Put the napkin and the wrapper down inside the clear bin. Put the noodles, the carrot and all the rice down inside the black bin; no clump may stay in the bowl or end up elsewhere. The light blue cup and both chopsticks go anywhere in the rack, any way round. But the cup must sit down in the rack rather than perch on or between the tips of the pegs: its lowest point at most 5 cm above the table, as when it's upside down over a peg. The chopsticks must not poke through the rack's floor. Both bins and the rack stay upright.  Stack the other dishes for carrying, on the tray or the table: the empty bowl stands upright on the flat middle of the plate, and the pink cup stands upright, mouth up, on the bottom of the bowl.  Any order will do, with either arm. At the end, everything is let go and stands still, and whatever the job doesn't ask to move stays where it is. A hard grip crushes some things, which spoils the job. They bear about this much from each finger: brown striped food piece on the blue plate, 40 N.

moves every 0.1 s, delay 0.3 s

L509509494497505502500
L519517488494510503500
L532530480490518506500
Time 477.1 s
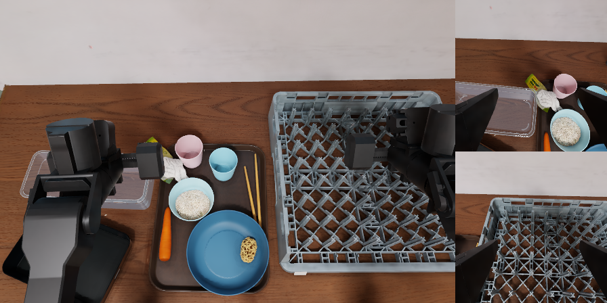C562 R573634332500565576600498501086 L445635327495566575600500506086

L541536475487523508500
L545541472486527509494
L546541471487529509494
L547542470487531509500
L547541470488532509500
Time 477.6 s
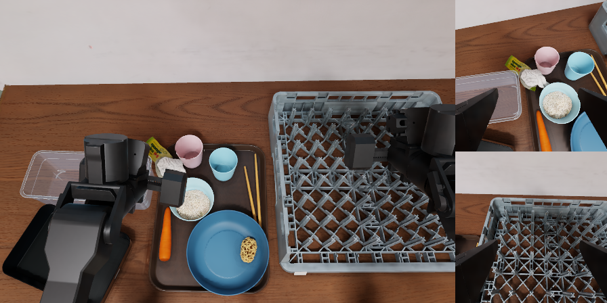C562 R573634332500565576600498501086 L461649317510578561596508474082

L546541470489532509495
L546542470489532510500
L546541470489533510500
L546541470489533509500
L544540471490532509500
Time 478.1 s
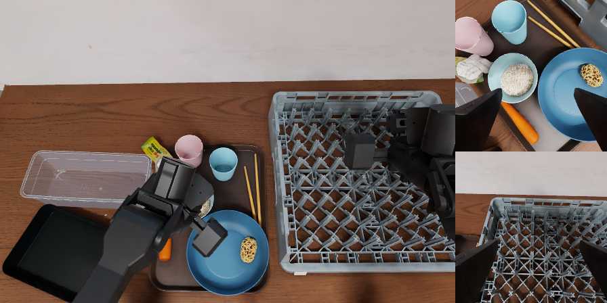C562 R573634332500565576600498501086 L484670302524591533566509425075

L543539472491531508500
L530533483495520505496
L517529492498510502500
L506517499
L502505499
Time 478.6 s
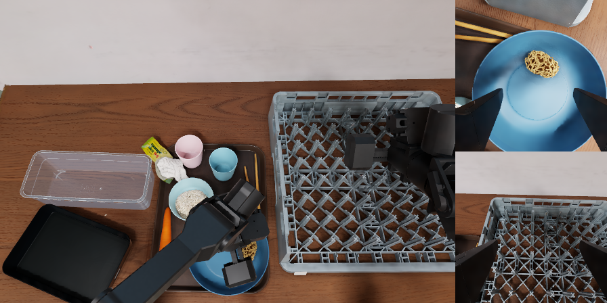C562 R573634332500565576600498501086 L505689288521598504518500402075

hold
hold
L503508502
L505517503501501500500
L505526503
L505529502
